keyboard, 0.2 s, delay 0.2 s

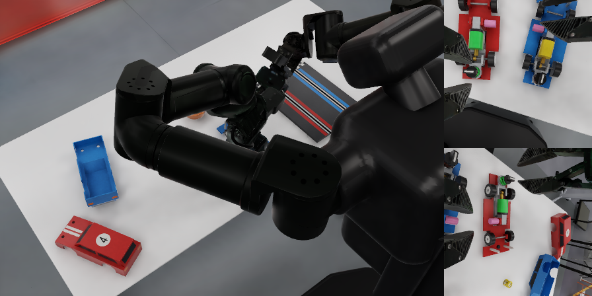R 44 1083 940, -57 58 -58, -76 -11 63, 26. L 47 1084 789, 1 99 15, 81 8 -58, 29. Camera 1170, -1 78 62, 100 1 0

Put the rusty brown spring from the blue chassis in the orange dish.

R> d8 f1 s6 i7 q4 x1 L> d10 r11 w1 i7 q3 l4 z4
